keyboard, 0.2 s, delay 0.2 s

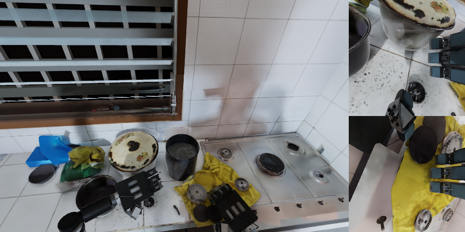R 208 800 319, 12 99 12, -16 14 -98, 64, tips -110 -54 138, -131 -139 134, -98 -148 135, -73 -166 130. L -134 755 380, -30 89 34, 37 -22 90, 67, tips -110 58 136, -127 135 137, -100 152 137, -75 171 129. Base. Camera 823, 1 61 79, 100 -1 0

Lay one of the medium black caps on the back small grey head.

R> r12 x2 L> x1
